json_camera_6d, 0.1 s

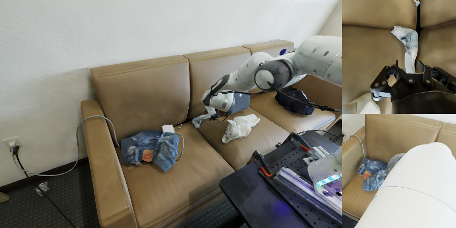R 284 15 1210, -20 55 81, -37 -81 45, 69. Camera 835, 6 -74 -67
{"arm": {"position": [0.284, 0.015, 1.210], "rotation": [-0.905, 0.211, -0.371, -0.374, -0.809, 0.454], "gripper": 0.069}}

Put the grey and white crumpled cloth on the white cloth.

{"arm": {"position": [0.278, 0.023, 1.230], "rotation": [-0.902, 0.238, -0.361, -0.389, -0.812, 0.436], "gripper": 0.069}}
